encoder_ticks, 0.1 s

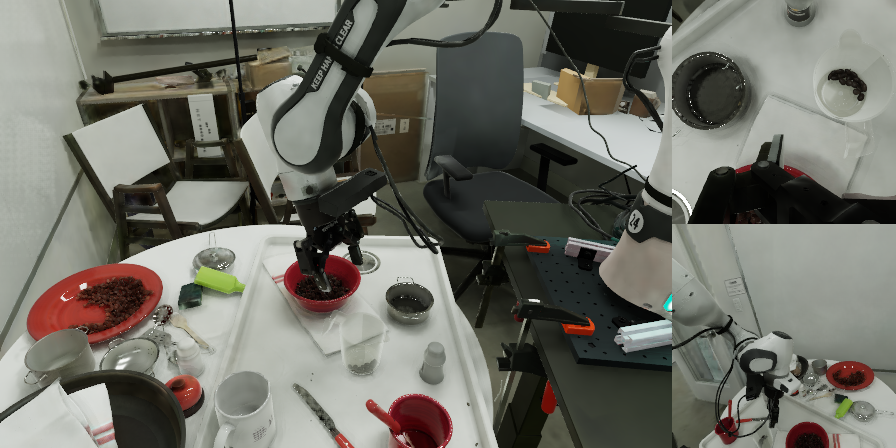R joints 5 36 -11 -118 20 132 13, 483 -21 161, -33 18 -93, 54 84 -3, 83. Camera 434 572 638, 9 -85 -52, -99 -10 0
2107,2460,1927,703,2278,3548,2201,83

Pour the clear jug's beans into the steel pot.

2074,2548,1942,849,2271,3435,2178,83
